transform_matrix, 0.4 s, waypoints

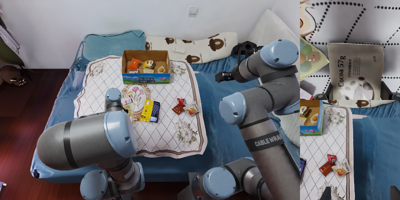R 377 -325 415, 46 -2 -89, -1 -100 2, 88. L 414 276 34, 13 27 -95, -86 51 3, 70. Camera -102 20 988, 56 0 -83, -2 -100 -1
right matrix: 0.887 -0.009 0.461 0.377 0.000 -1.000 -0.020 -0.325 0.461 0.018 -0.887 0.415; gripper: 0.088
left matrix: -0.495 -0.859 0.130 0.414 -0.817 0.511 0.267 0.276 -0.296 0.026 -0.955 0.034; gripper: 0.070

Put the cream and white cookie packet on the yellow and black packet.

left matrix: -0.130 -0.988 0.079 0.429 -0.956 0.146 0.253 0.219 -0.262 -0.043 -0.964 0.114; gripper: 0.069
